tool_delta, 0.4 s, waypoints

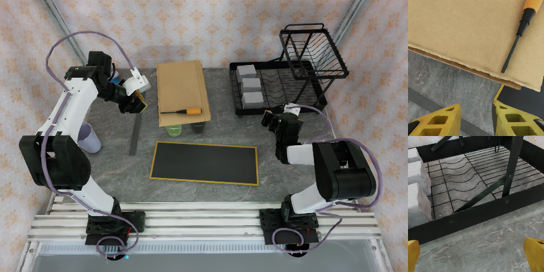R 316 759 523, 21 41 89, 96 9 -27, 96. L -219 639 500, 54 79 29, 47 0 -88, 29. Camera 854, 0 87 49, 100 0 0

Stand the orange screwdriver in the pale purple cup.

R500500500 L528527511474503530499
